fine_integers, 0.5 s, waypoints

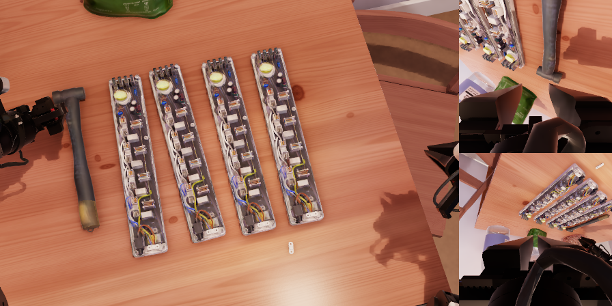R 240 -322 251, 58 41 -70, -57 82 1, 6. L 498 228 96, 48 -47 -74, 10 87 -49, 39. Camera 29 30 1113, 31 -7 -95, -23 -97 0
24024,-32162,25072,-7015,22627,3036,638,49843,22840,9597,-529,25302,-7013,3912

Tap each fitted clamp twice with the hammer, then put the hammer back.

24027,-32173,25074,-7016,22629,3033,652,48639,23376,12417,-744,25485,-6902,4041
